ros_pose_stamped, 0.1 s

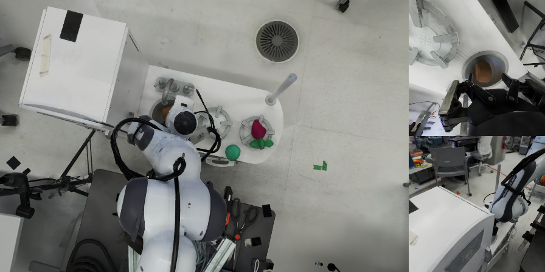R 561 155 41, 9 23 -97, -73 68 9, 83. Camera 434 -4 1351, 8 2 -100, 28 -96 0
pose: {position: {x: 0.5607, y: 0.1553, z: 0.0407}, orientation: {x: -0.392, y: 0.912, z: 0.089, w: 0.087}}
gripper: {position: 0.0834}

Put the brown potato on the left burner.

pose: {position: {x: 0.5670, y: 0.1590, z: 0.0377}, orientation: {x: -0.390, y: 0.912, z: 0.090, w: 0.092}}
gripper: {position: 0.0838}
